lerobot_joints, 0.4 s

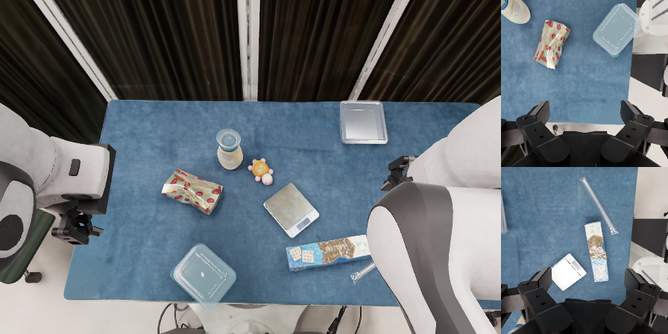R joints 0 -41 -1 -153 0 112 44, 335 -254 320, 2 1 -100, -100 0 -2, 85. L joints 0 -42 1 -153 -1 113 45, 338 251 325, 4 -3 -100, -100 -2 -4, 85. Camera 189 -20 864, 39 2 -92, 3 -100 -1
{"right_j1.pos": -0.1, "right_j2.pos": -41.2, "right_j3.pos": -0.8, "right_j4.pos": -152.6, "right_j5.pos": 0.2, "right_j6.pos": 112.5, "right_j7.pos": 44.1, "right_grip.pos": 100, "left_j1.pos": 0.5, "left_j2.pos": -41.6, "left_j3.pos": 0.6, "left_j4.pos": -152.6, "left_j5.pos": -1.1, "left_j6.pos": 113.3, "left_j7.pos": 45.4, "left_grip.pos": 100}

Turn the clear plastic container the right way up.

{"right_j1.pos": 2.5, "right_j2.pos": -38.7, "right_j3.pos": 1.4, "right_j4.pos": -153.3, "right_j5.pos": 2.8, "right_j6.pos": 114.3, "right_j7.pos": 44.6, "right_grip.pos": 49, "left_j1.pos": 0.6, "left_j2.pos": -43.3, "left_j3.pos": 1.7, "left_j4.pos": -156.3, "left_j5.pos": -3.9, "left_j6.pos": 114.5, "left_j7.pos": 44.0, "left_grip.pos": 47}
